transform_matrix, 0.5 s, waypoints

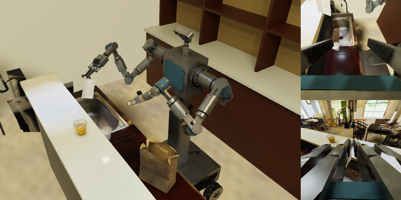R 584 -373 423, 87 40 -30, 42 -91 0, 8. L 430 28 356, -5 -74 -67, -100 7 0, 92. Base. Camera 1169 1315 1393, -46 -68 -56, -83 56 0
right matrix: 0.270 0.420 0.866 0.584 0.129 -0.907 0.400 -0.373 0.954 0.003 -0.299 0.423; gripper: 0.008
left matrix: -0.053 -0.997 -0.053 0.430 -0.665 0.075 -0.743 0.028 0.745 -0.004 -0.667 0.356; gripper: 0.092
base: 0.000 0.000 0.000

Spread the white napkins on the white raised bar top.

right matrix: 0.288 0.270 0.919 0.625 0.053 -0.963 0.266 -0.400 0.956 -0.028 -0.292 0.423; gripper: 0.002
left matrix: -0.054 -0.997 -0.052 0.430 -0.666 0.075 -0.743 0.028 0.744 -0.005 -0.668 0.356
base: 0.000 0.000 0.001
